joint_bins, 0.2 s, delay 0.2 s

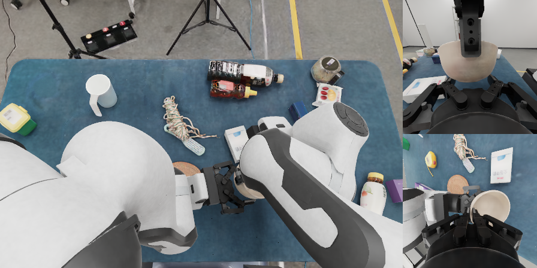R joints 6 -23 9 -164 37 132 -76, 305 -103 169, -12 38 -92, 27 -88 -40, 6. L joints -31 20 -3 -154 -137 112 132, 310 -134 77, 23 -93 -29, -97 -24 0, 85. Camera 160 0 844, 36 1 -93, 5 -100 1

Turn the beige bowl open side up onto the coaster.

129 128 139 129 123 131 145 1 134 120 134 124 142 131 123 255
